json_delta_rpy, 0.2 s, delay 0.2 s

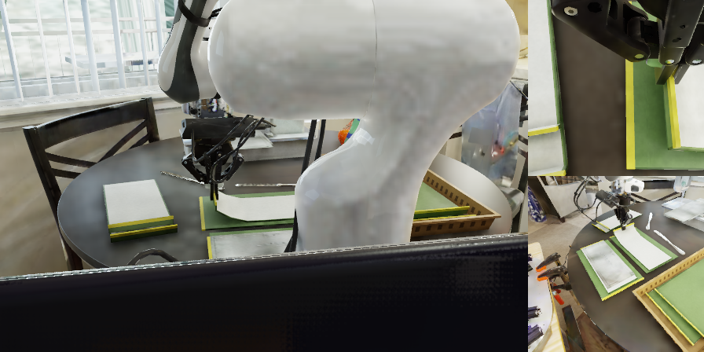R 542 108 51, 1 0 -100, 2 -100 0, 4. Camera -407 143 433, 93 -14 -34, -15 -99 0

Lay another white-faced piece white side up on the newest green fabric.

{"arm": {"grip": 0.01}}
